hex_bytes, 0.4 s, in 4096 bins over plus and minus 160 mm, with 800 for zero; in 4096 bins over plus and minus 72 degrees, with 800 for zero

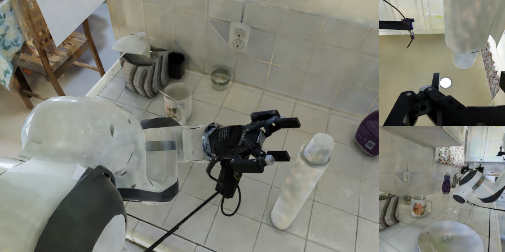R 187 456 346, 76 -54 -36, 42 -2 91, 78. Camera 760, 0 77 64, 100 0 0

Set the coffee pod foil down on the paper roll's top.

72A8046D38008008001CB
